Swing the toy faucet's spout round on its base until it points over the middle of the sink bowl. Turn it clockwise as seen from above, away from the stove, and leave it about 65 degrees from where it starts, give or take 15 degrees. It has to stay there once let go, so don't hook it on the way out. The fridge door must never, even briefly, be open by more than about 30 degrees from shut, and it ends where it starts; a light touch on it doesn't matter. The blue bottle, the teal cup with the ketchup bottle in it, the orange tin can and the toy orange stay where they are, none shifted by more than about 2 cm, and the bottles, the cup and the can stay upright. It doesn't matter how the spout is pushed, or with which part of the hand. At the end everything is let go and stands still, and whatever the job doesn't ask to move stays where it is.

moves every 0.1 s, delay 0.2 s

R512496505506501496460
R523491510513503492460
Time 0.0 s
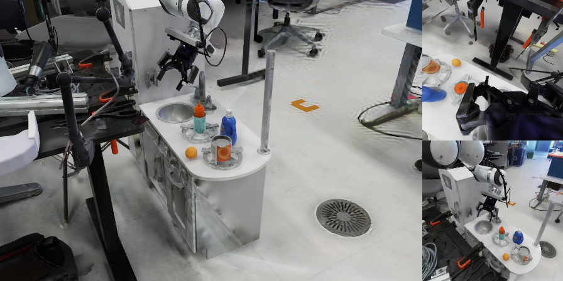C533 R460662578448571452421482559087e417549547

R534485514517504489460
R536477514519504490460
R529474510516503493460
R527477511516503493460
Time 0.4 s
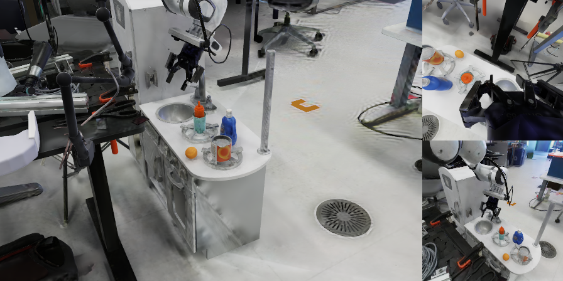C533 R471662583456582464421484559056e419544545

R528482513517503492460
R522487512515502493462
R525490513515502493471
R528492514516502492480
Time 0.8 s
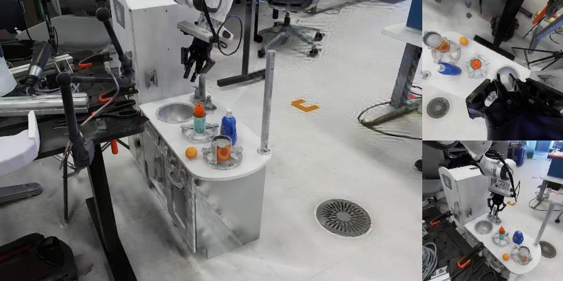C533 R483658588464591479421482559020e422537541

R525493513514502493490
R527496513516502492500
R529497515519503491500
R528506515521503489500
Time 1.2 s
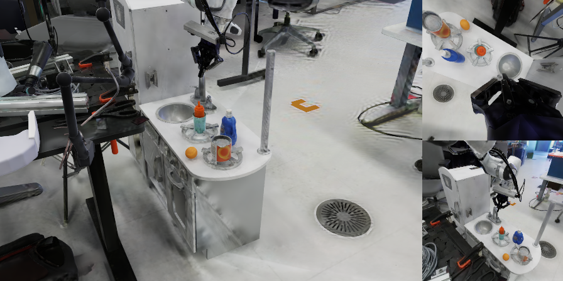C533 R493657592472596493421481558000e424535537

R525513512522503488500
R513523511519503490500
R502529511516502492500
R490527512511501495500
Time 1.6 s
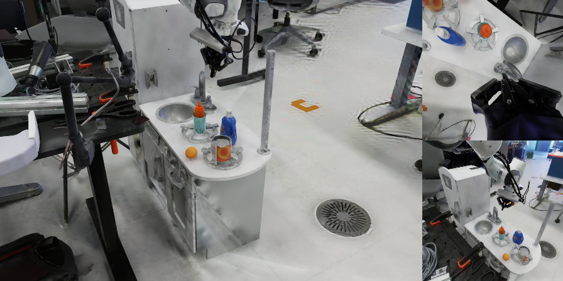C533 R503661597485598515421479557000e426536533

R482522512506500498500
R476511510503499499500
R474502507
R473497503502502501500
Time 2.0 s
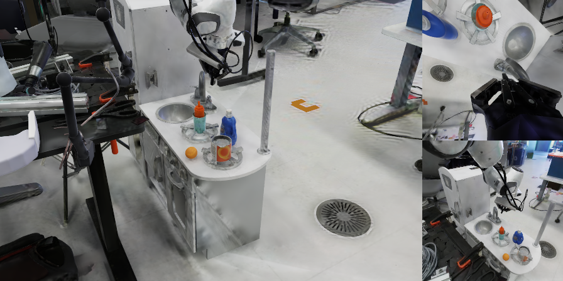C533 R500669600489597522421478557000e427537530

R472494498502504502500
R471491496501507503500
R469490495501509504500
R468489497501510505500
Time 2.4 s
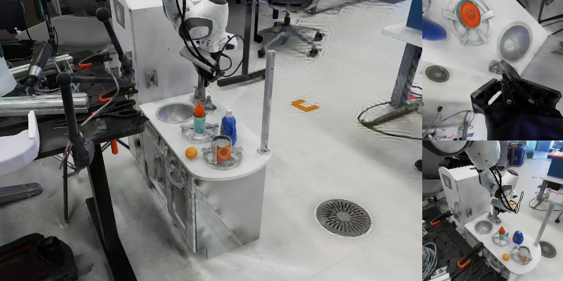C533 R494671602489596525422476558000e427536531

R466489499501510505500
R468489502501510505500
R469489504501510505500
R472489505501510505500
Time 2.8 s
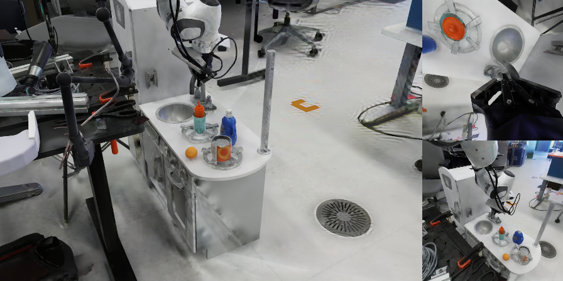C533 R487671603488595527428472564000e426532530

R475490505501509504500
R479490505501508503500
R483491504501507503500
R486491503500506502500
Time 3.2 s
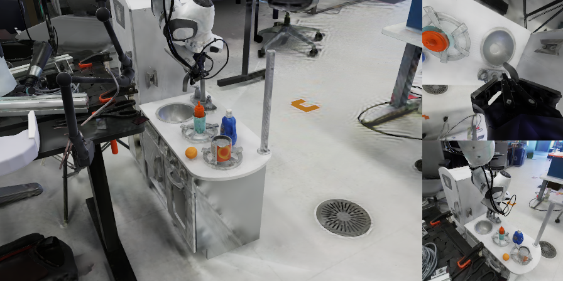C533 R481671606486594530435468569000e426530531

R489491501500505502500
R493485496499504501500
R496479491
R498463482
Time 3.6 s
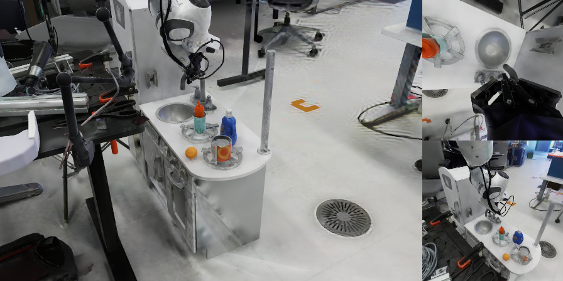C533 R479671608486594532438467571000e426528530

R499449474
R498436469499501501540
R494426468499501502540
R488432472499500502540
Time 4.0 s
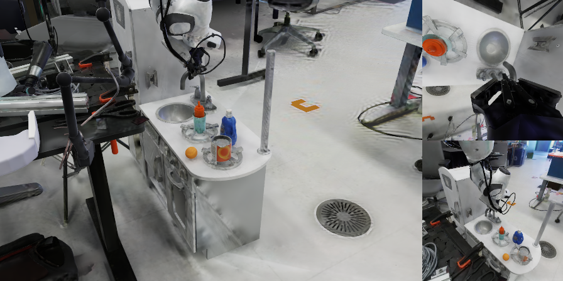C533 R482662605488594532439467572002e425521528

R484441476499499503540
R482461482498499503540
R482477487498499502540
R484489491499499502540
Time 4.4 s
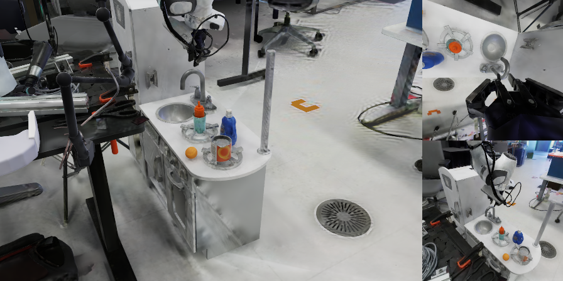C533 R483645600488594532439467572037e423509523

R486494493499499502540
R489495494499500502532
R491493494500500501524
R493493495500500501515
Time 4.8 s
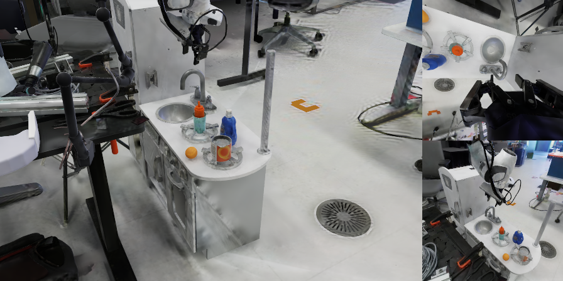C533 R481644598487594532439467572072e422506522

R496493496500500501506
R498495497
R499498499
hold
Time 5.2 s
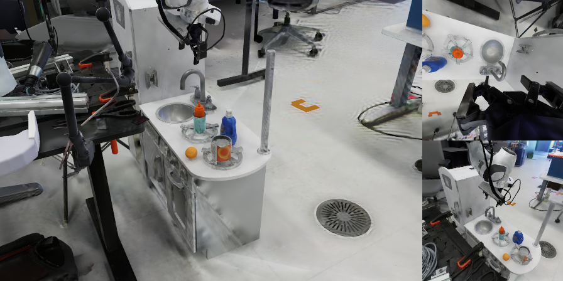C533 R480642597486594531440467573087e421504521

hold
R500502501
R501501501
R501501501
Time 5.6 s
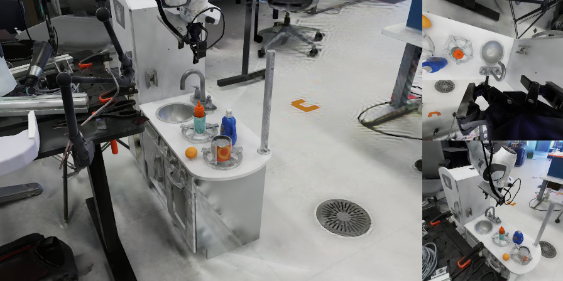C533 R479642597485594531440466572087e421503521

R501501501
R501501501
R501502501
R501502501
R501502501
R501502501
R501501501
R501501501
R501501501
R501501501
R501501501
R502501501
R502501502
R502500502
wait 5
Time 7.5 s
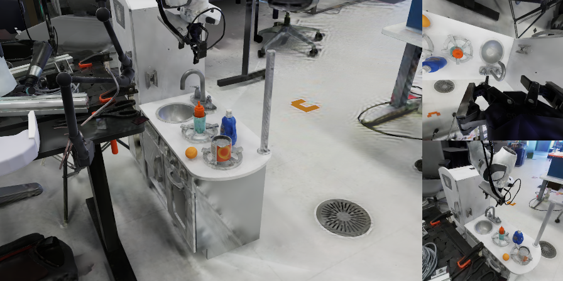C533 R480642597486594532440466572087e421504521

hold
hold
hold
hold
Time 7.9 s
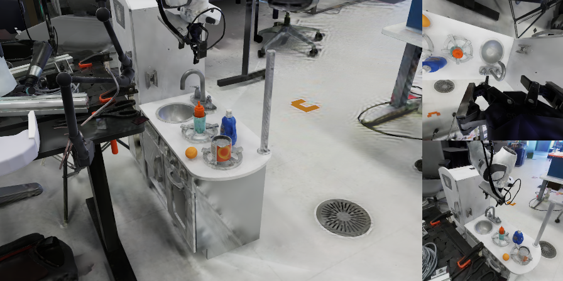C533 R480642597486594532440466572087e421504521

done
